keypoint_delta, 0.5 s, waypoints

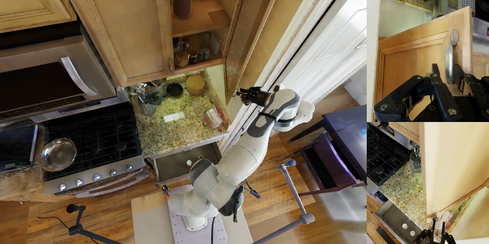R 308 781 559, -62 46 64, -72 0 -70, 28. Camera 1400, 0 90 44, 100 0 0

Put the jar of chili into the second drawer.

R447493427540497523521496532
